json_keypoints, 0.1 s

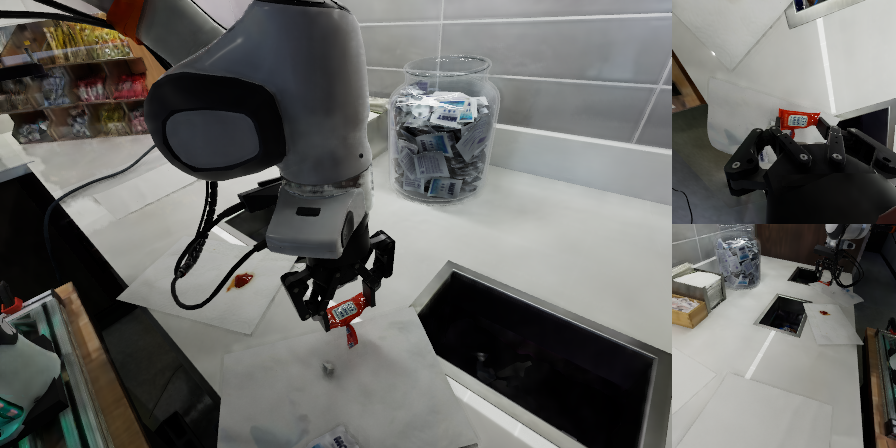R 399 -358 54, -1 -1 -100, 96 -27 0, 66. Camera 219 -575 408, 52 62 -59, 71 -70 -11
{"arm": {"points": [399.6, -357.5, 174.4, 357.5, -346.9, 54.6, 440.3, -370.0, 54.3]}}

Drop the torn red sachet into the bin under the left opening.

{"arm": {"points": [412.6, -321.4, 175.2, 389.9, -316.3, 55.3, 434.0, -328.6, 55.2]}}
